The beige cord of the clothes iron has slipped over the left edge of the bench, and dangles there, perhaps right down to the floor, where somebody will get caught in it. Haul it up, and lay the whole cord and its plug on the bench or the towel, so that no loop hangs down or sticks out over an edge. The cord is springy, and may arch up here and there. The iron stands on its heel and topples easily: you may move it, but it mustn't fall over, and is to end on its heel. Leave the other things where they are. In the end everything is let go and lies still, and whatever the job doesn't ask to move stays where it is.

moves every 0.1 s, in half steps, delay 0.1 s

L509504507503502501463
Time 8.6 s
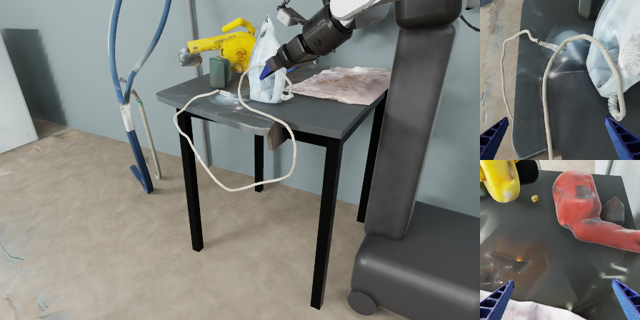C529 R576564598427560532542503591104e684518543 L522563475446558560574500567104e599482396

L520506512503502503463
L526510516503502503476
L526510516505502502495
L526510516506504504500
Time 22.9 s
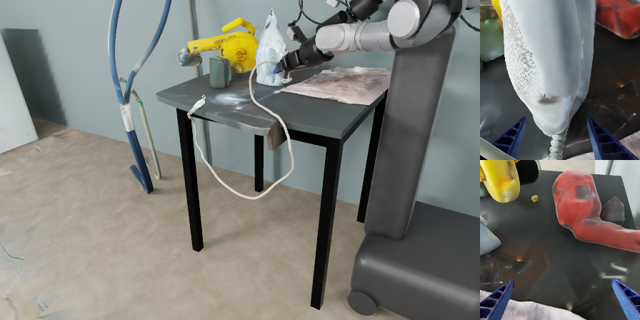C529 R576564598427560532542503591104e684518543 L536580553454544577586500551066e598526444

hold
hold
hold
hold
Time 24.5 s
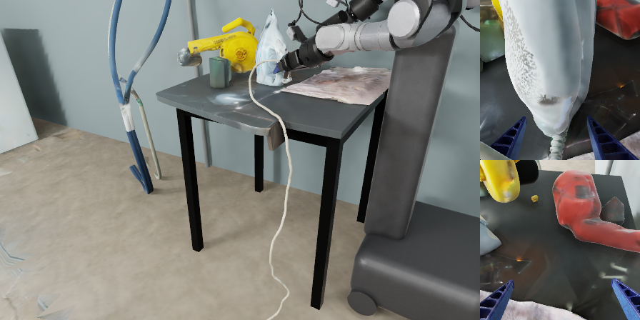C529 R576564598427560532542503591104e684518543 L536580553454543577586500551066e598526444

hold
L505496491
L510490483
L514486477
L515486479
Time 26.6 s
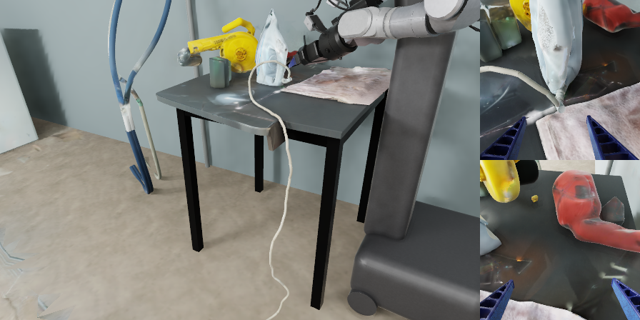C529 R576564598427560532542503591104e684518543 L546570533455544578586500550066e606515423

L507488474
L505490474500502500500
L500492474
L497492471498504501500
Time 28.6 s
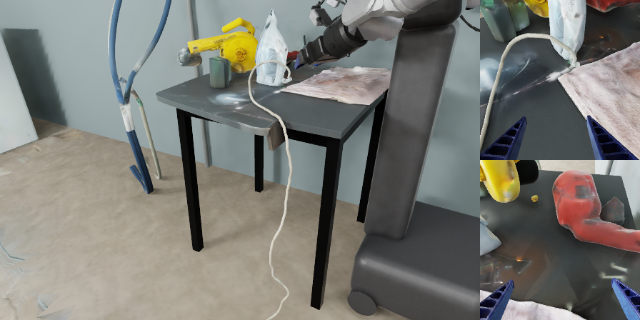C529 R576564598427560532542503591104e684518543 L548564504466549580592500540066e595490399

L496500469
L494500470497504499500
L494502468
L494500468498504501500
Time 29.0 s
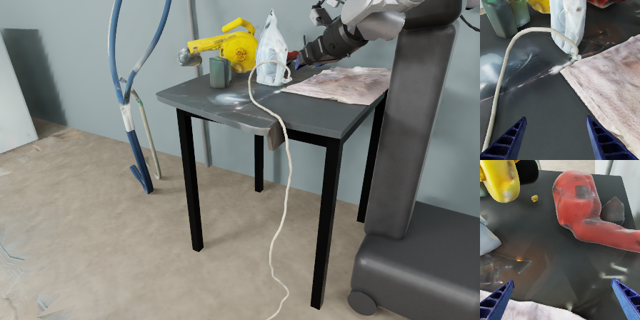C529 R576564598427560532542503591104e684518543 L547564499468550580593500537066e592485396

L496500469497504499500
L494500470
L493502473498502501500
L494504470496504500500
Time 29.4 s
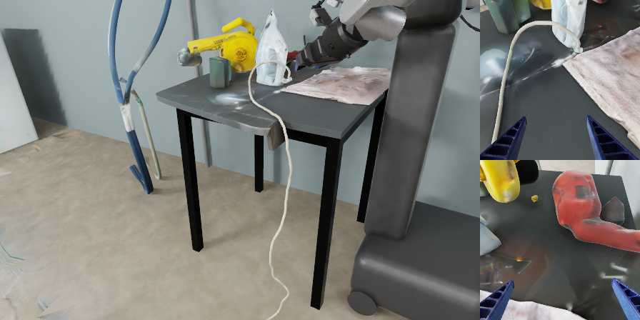C529 R576564598427560532542503591104e684518543 L547564493470551581594500535066e590480394

L494504468
L492504469498502501500
L494506468497502499500
L493504471496504500500
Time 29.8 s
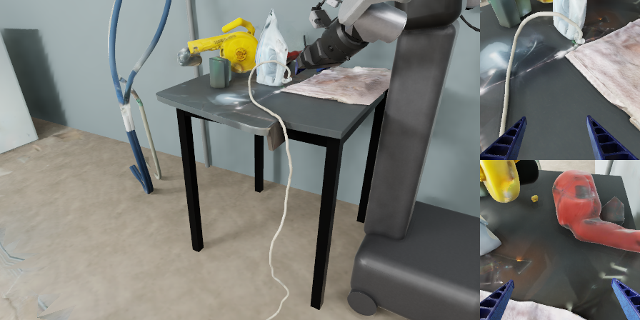C529 R576564598427560532542503591104e684518543 L546565487472553580595500533066e588476393

L493504471
L493504473498502501500
L494508470497502499500
L493508471497502499500
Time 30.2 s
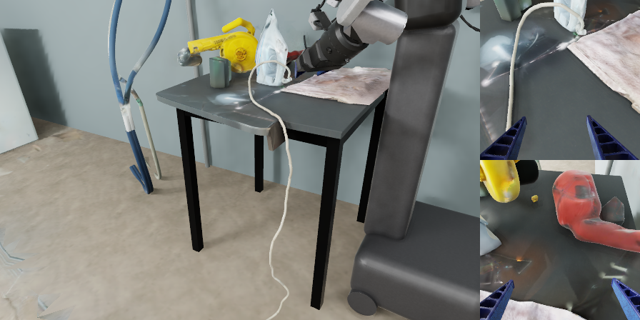C529 R576564598427560532542503591104e684518543 L545566481474554580595500530066e586472393

L490508470496502500500
L491508471
L493508471497502499500
L493510471496504500500
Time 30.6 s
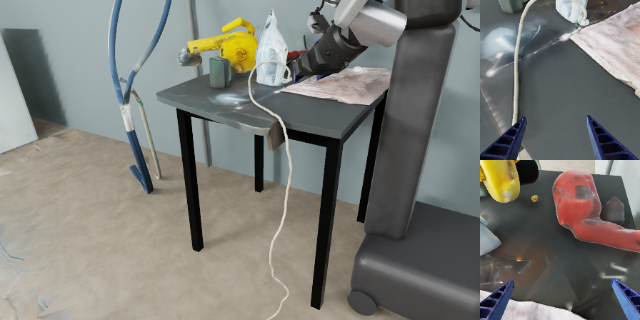C529 R576564598427560532542503591104e684518543 L544567476476556579596500529066e584470392

L490508470
L491506473498502501500
L493510473497502499500
L491512473496502500500
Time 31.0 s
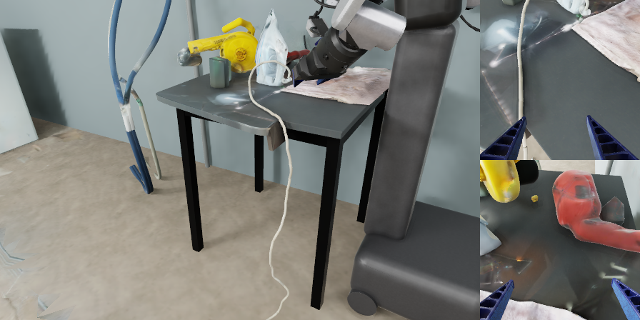C529 R576564598427560532542503591104e684518543 L543569470478558578596500527066e582469392

L491512473
L493512473497502499500
L493512473497504499500e479496502
L493512473496504500500
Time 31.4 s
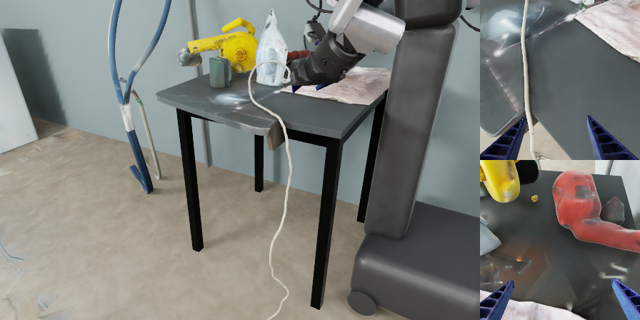C529 R576564598427560532542503591104e684518543 L541571464479560578597500526066e580468393

L493514473
L494512474497502499500
L492514475497504499500
L492514475496504500500
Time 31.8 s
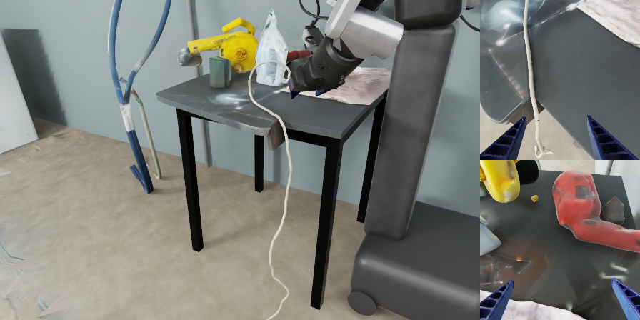C529 R576564598427560532542503591104e684518543 L540574459481561577597500524066e577468393

L494516474
L495516476497502499500
L494516474496504500500
L492516475
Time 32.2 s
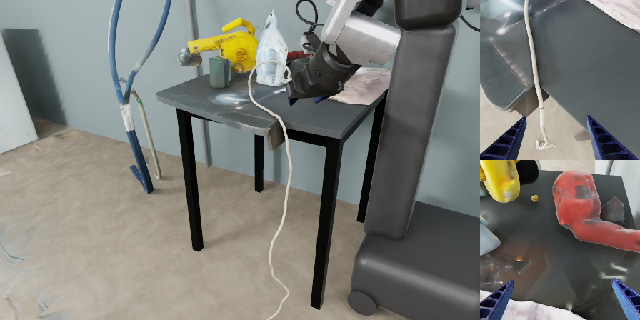C529 R576564598427560532542503591104e684518543 L539577454483563575598500522066e575469394

L492516475497502499500
L495516476497502499500
L496518480496502500500
L495522483
